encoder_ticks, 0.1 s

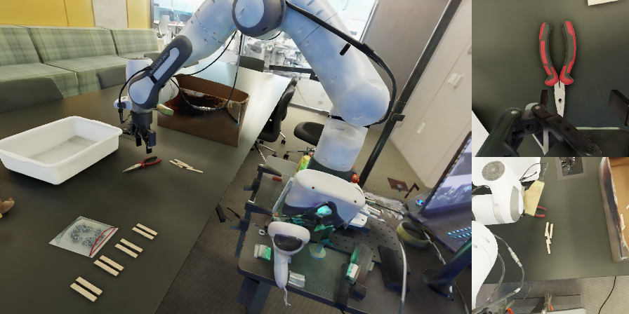R joints -1 51 3 -91 -4 143 -68, 679 21 94, -3 0 -100, -95 30 2, 69. Camera 89 662 599, 25 -82 -51, -91 -38 16
2035,2629,2080,1008,1998,3671,1270,69

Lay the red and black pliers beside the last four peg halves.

2023,2667,2087,1049,1989,3678,1232,68
